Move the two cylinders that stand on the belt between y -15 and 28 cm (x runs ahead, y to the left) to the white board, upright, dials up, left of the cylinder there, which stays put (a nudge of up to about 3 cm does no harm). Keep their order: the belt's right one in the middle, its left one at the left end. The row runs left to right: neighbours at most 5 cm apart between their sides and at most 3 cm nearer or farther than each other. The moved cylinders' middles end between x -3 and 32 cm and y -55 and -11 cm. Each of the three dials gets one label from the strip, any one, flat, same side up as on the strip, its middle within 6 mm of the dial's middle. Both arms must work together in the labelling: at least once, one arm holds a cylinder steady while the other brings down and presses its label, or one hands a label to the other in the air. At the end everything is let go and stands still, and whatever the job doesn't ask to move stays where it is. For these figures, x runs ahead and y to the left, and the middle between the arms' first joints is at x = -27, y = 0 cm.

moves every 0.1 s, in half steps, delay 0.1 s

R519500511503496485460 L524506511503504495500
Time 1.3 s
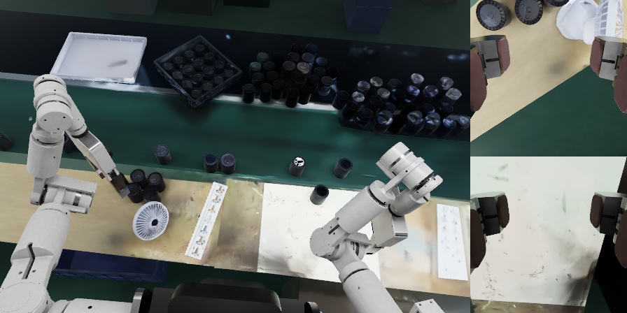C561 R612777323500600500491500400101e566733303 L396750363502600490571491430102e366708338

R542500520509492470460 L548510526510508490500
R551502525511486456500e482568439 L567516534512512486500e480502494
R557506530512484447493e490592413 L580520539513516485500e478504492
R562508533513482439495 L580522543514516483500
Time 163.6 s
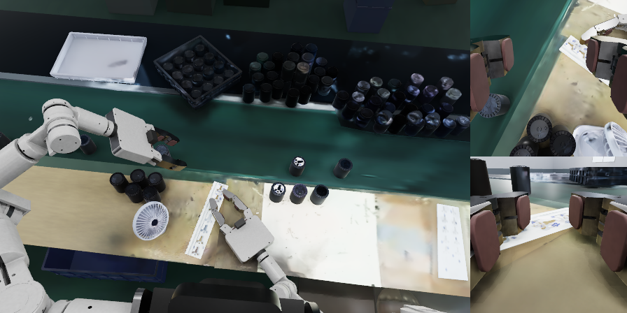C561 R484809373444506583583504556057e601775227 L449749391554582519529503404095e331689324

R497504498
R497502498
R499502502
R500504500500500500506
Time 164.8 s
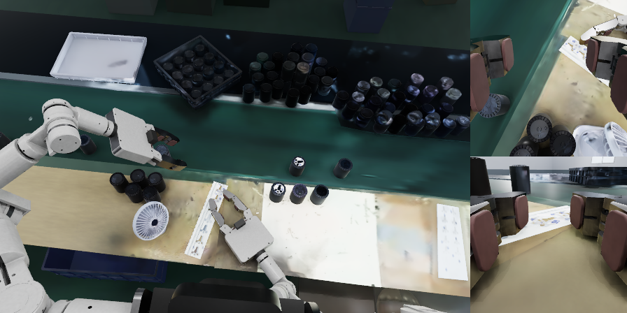C561 R484810373444505583583503555058e600775228 L449749391554582519529503404095e331689324

R500504500
hold
R500500500
hold
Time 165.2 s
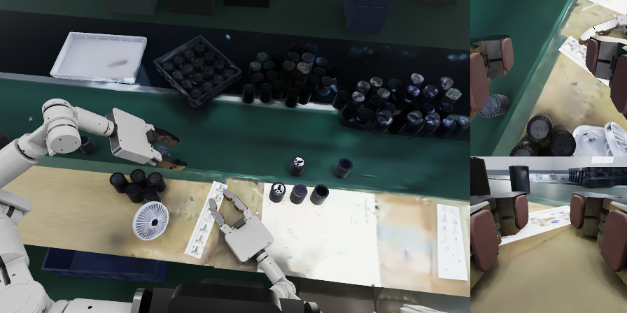C561 R484810373444505583583503555058e600775228 L449749391554582519529503404098e331689324

hold
hold
hold
R500502500
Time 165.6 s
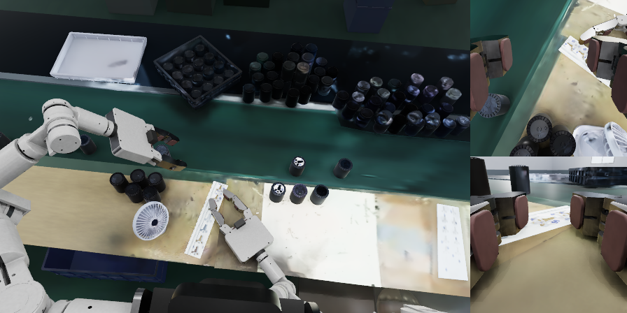C561 R484810373444505583583503555058e600775228 L449749391554582519529503404095e331689324

hold
hold
hold
hold
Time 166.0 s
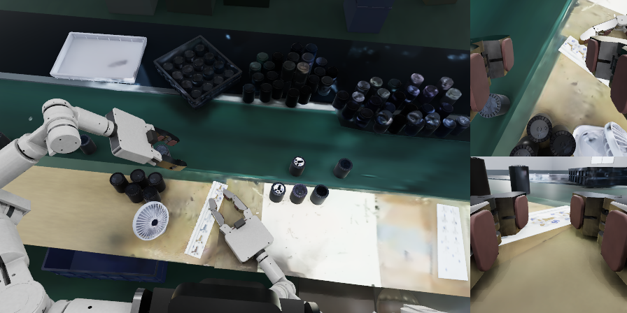C561 R484810373444505583583503555058e600775228 L449749391554582519529503404095e331689324

hold
hold
hold
hold
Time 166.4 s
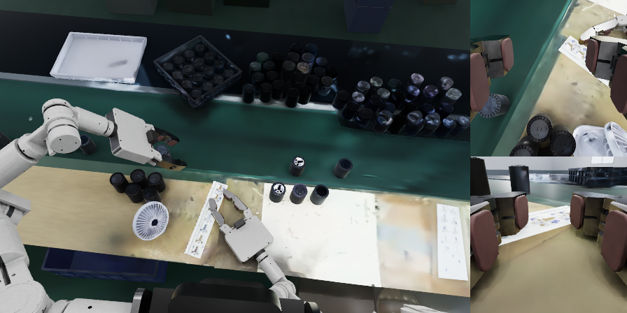C561 R484810373444505583583503555058e600775228 L449749391554582519529503404098e331689324

hold
hold
hold
hold
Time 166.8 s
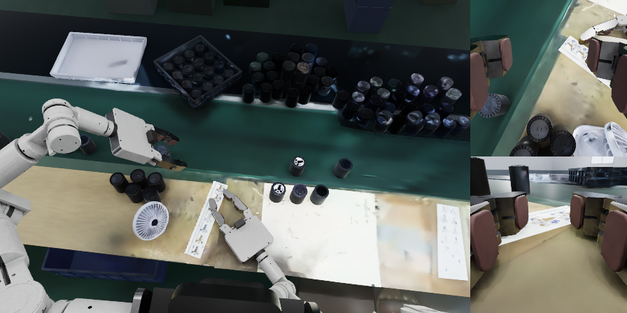C561 R484810373444505583583503555058e600775228 L449749391554582519529503404095e331689324

hold
hold
hold
hold
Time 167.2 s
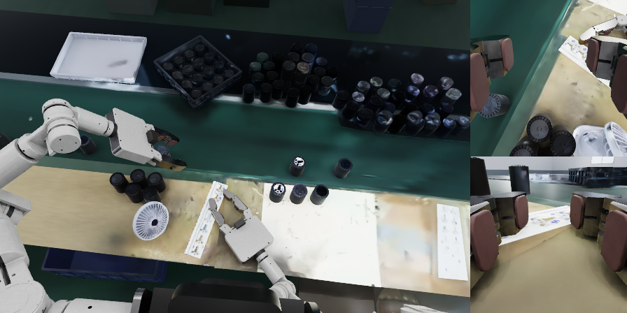C561 R484810373444505583583503555058e600775228 L449749391554582519529503404094e331689324

hold
hold
hold
hold
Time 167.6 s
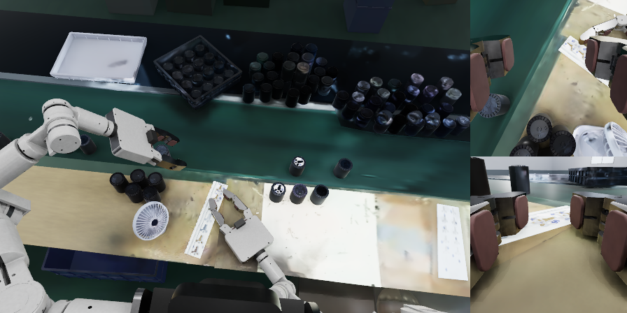C561 R484810373444505583583503555058e600775228 L449749391554582519529503404098e331689324

hold
R500500500500500500495
R500500500500500500495
R500500500500500500495
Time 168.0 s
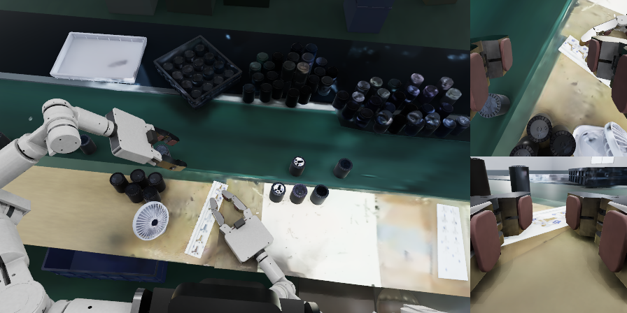C561 R484810373444505583583504555050e600775228 L449749391554582519529503404096e331689324

R500500500500500500495
R500502500500500500508
R500504500
R500502500500500500514
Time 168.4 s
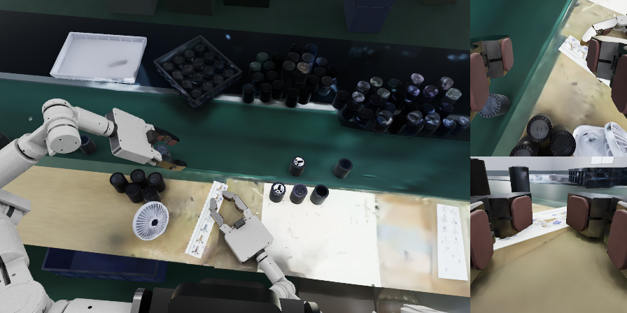C561 R484810373445505583583503555040e600775228 L449749391554582519529503404094e331689324

hold
R500500500500500500508
hold
hold
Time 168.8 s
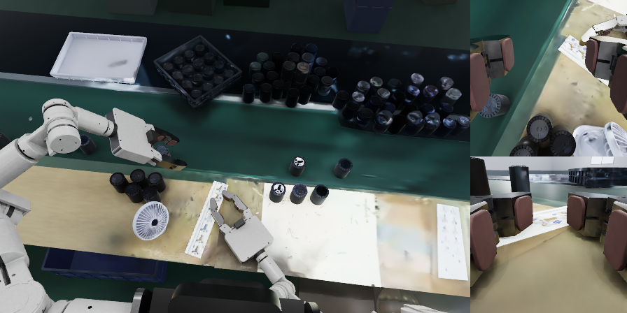C561 R484810373445505583583503555041e600775229 L449749391554582519529503404098e331689324

R500502500500500500506
hold
hold
hold
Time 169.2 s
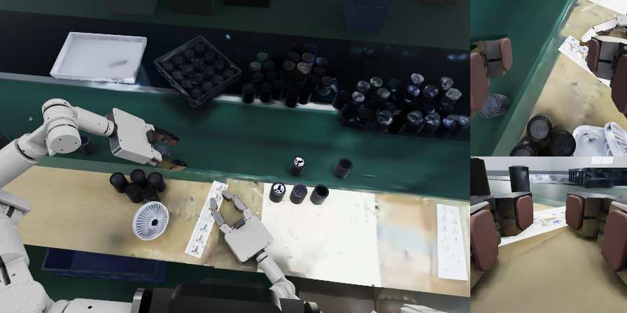C561 R484810373445505583583503555040e600775229 L449749391554582519529503404097e331689324

hold
hold
hold
hold
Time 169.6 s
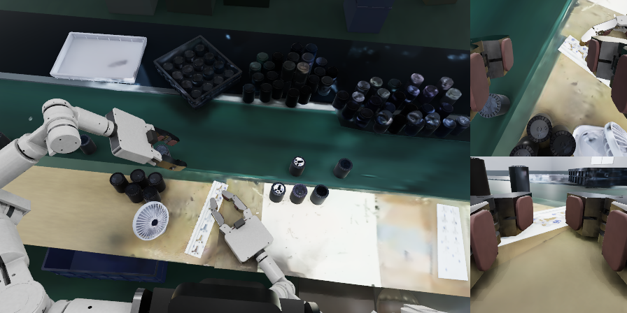C561 R484810373445505583583503555040e600775229 L449749391554582519529503404094e331689324

hold
hold
hold
hold
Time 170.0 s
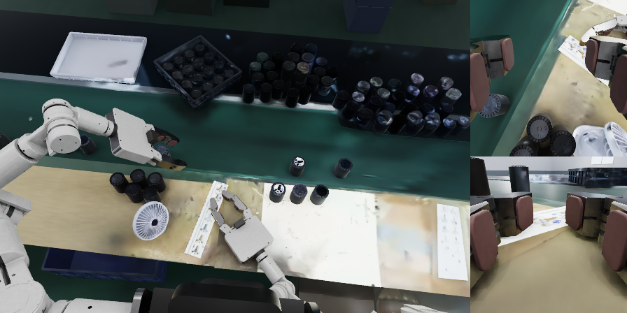C561 R484810373445505583583503555040e600775229 L449749391554582519529503404098e331689324

hold
hold
hold
hold
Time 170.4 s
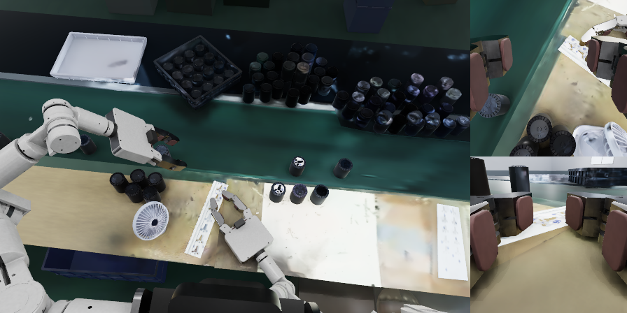C561 R484810373445505583583503555040e600775229 L449749391554582519529503404097e331689324

hold
hold
hold
hold
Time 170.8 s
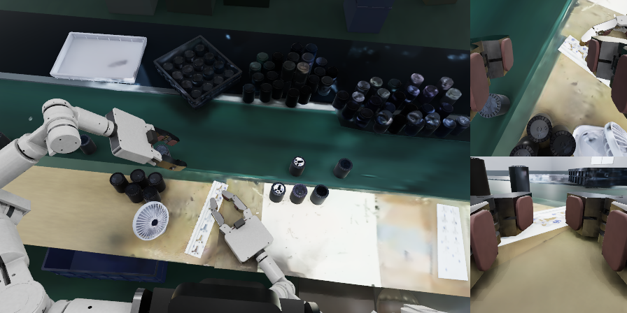C561 R484810373445505583583503555040e600775229 L449749391554582519529503404094e331689324

hold
hold
hold
hold
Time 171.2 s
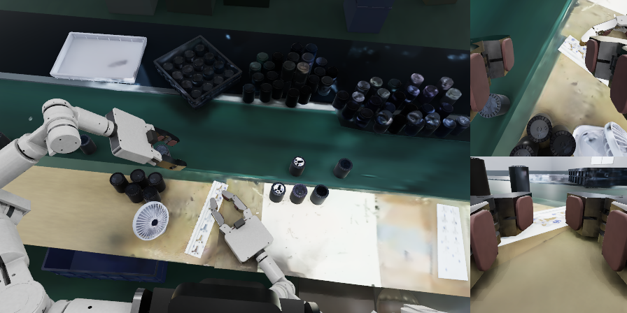C561 R484810373445505583583503555040e600775229 L449749391554582519529503404098e331689324

hold
hold
hold
hold
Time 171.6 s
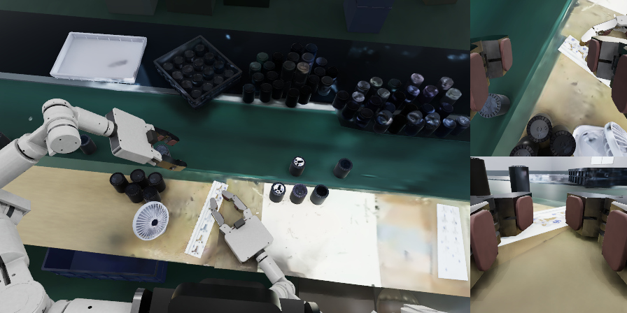C561 R484810373445505583583503555040e600775229 L449749391554582519529503404096e331689324

hold
hold
hold
hold
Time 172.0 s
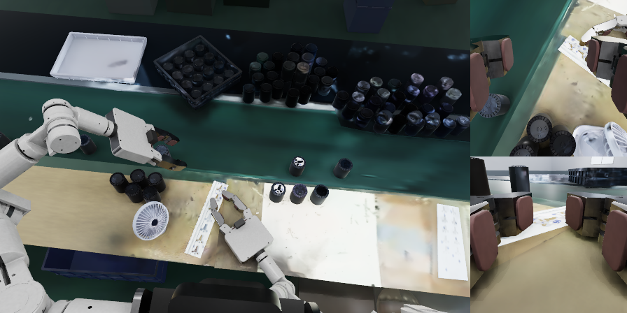C561 R484810373445505583583503555040e600775229 L449749391554582519529503404094e331689324

hold
hold
hold
hold
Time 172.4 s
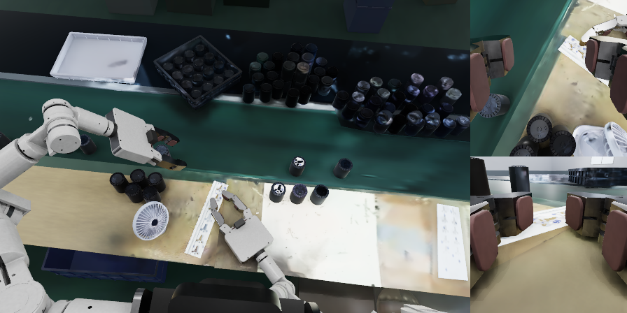C561 R484810373445505583583503555040e600775229 L449749391554582519529503404097e331689324

hold
hold
hold
hold
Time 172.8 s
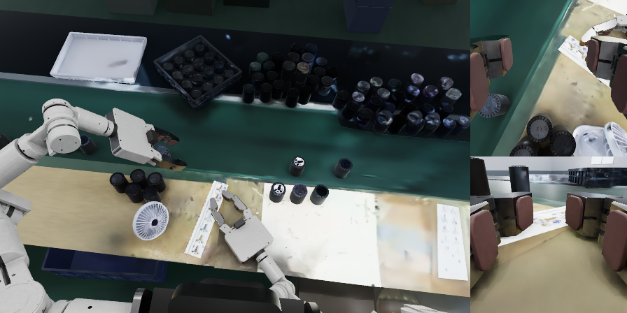C561 R484810373445505583583503555040e600775229 L449749391554582519529503404097e331689324

hold
hold
hold
hold
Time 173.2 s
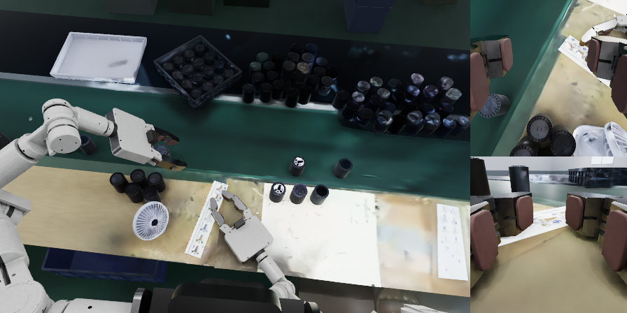C561 R484810373445505583583503555040e600775229 L449749391554582519529503404094e331689324

hold
hold
hold
hold
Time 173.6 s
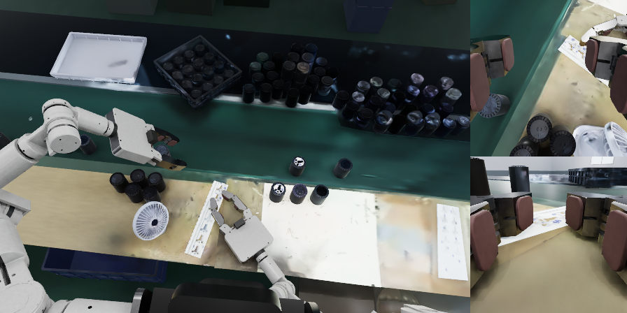C561 R484810373445505583583503555040e600775229 L449749391554582519529503404097e331689324

hold
hold
hold
hold
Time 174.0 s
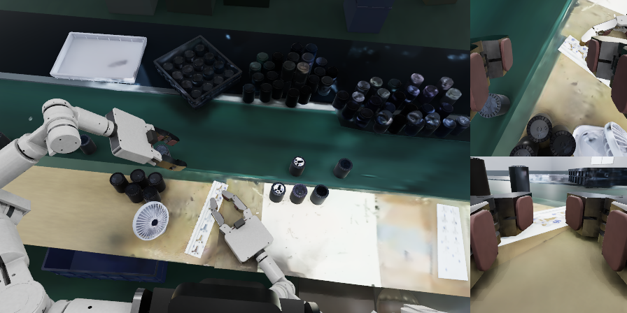C561 R484810373445505583583503555040e600775229 L449749391554582519529503404097e331689324

hold
hold
hold
hold
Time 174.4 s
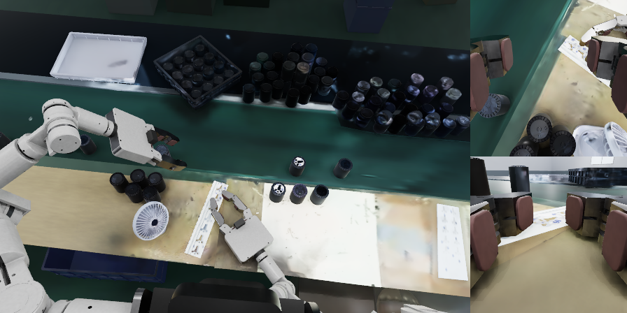C561 R484810373445505583583503555040e600775229 L449749391554582519529503404094e331689324

hold
hold
hold
hold
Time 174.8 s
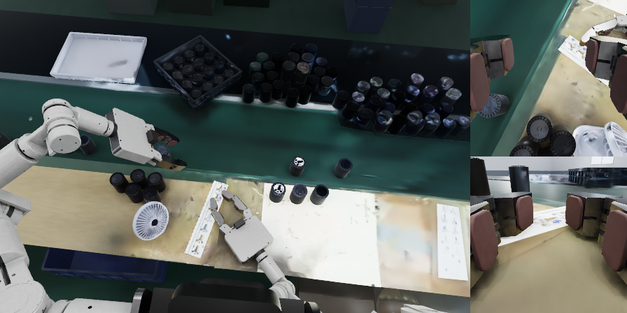C561 R484810373445505583583503555040e600775229 L449749391554582519529503404097e331689324

hold
hold
hold
hold
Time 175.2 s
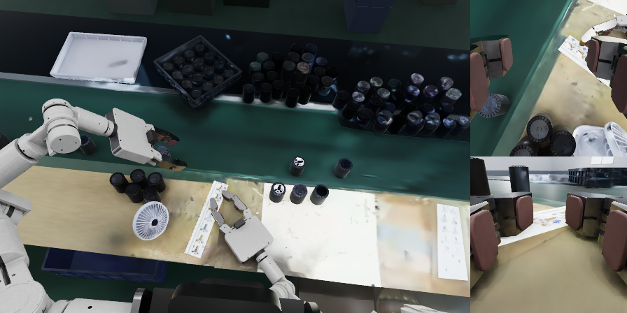C561 R484810373445505583583503555040e600775229 L449749391554582519529503404097e331689324

hold
hold
hold
hold
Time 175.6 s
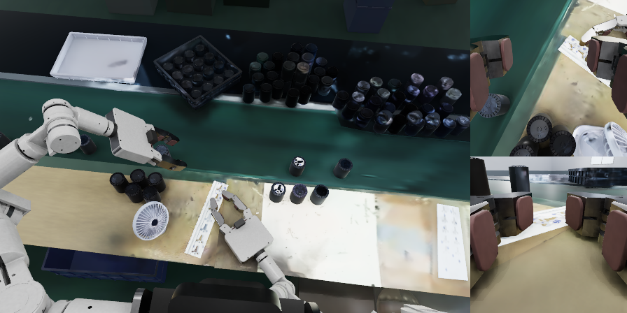C561 R484810373445505583583504555040e600775229 L449749391554582519529503404094e331689324

hold
hold
hold
hold
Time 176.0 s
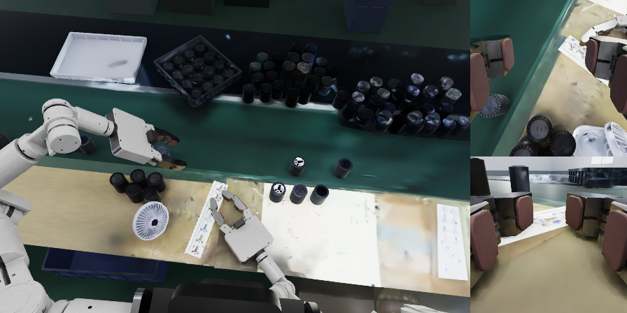C561 R484810373445505583583504555040e600775229 L449749391554582519529503404097e331689324

hold
hold
hold
hold
